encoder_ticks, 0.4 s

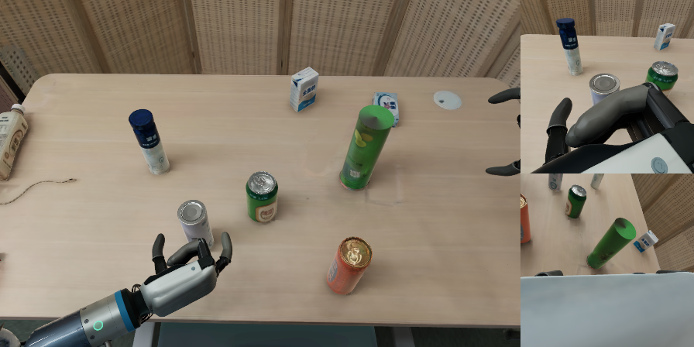R joints 14 -65 8 -91 -82 78 7, 398 -358 272, 37 73 -58, 89 -9 45, 104, tips -23 66 135, -33 160 136, -38 86 86, -49 82 73, -63 83 57. L joints -34 -102 30 -81 101 87 117, 266 127 146, 91 9 -40, 9 -100 0, 95, tips -1 69 137, 7 157 140, 18 81 83, 34 79 73, 50 85 61. Camera 2 0 704, 58 2 -81, 3 -100 0
2210,1314,2140,1011,1115,2934,2132,104,-23,66,135,-33,160,136,-38,86,86,-49,82,73,-63,83,57,1666,888,2385,1128,3194,3041,3377,95,-1,69,137,7,157,140,18,81,83,34,79,73,50,85,61

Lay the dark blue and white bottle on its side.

2210,1314,2140,1011,1115,2934,2132,104,-23,66,135,-33,160,136,-38,86,86,-49,82,73,-63,83,57,1695,872,2400,1172,3213,3059,3371,102,-1,70,137,7,157,140,18,81,83,34,79,73,50,85,61
